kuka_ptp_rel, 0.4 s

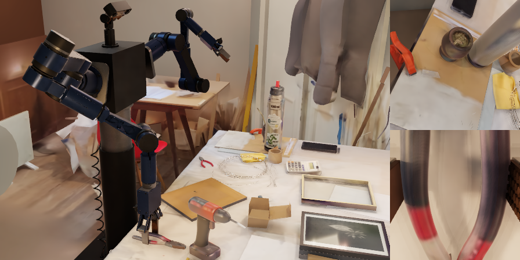R joints -27 6 -112 -89 -55 42, 365 -531 21, -1 -1 -100, 7 100 -1, 52. L joints -97 -75 -146 107 -131 154, 314 527 396, 77 -1 -63, 30 -87 38, 75. Camera 935 -1677 852, -32 88 -34, 94 34 0

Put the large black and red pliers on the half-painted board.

R: PTP_REL {A1 3.48, A2 -2.72, A3 -1.40, A4 2.41, A5 -3.12, A6 -1.42}
R: GRIP(11.2)
